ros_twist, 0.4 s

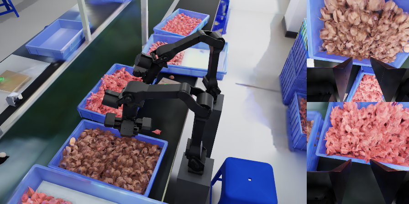R 351 -56 127, 46 13 -88, 9 -99 -9, 46. L 305 243 147, 16 0 -99, 96 24 15, 43. Camera -9 869 968, 22 -70 -68, -96 -29 -1

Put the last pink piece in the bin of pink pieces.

right_twist: {linear: {x: -0.195, y: 0.220, z: -0.133}, angular: {x: -0.14, y: 0.19, z: 0.31}}
right_gripper: {position: 0.045}
left_twist: {linear: {x: 0.000, y: 0.000, z: 0.000}, angular: {x: 0.00, y: 0.00, z: 0.00}}
left_gripper: {position: 0.043}
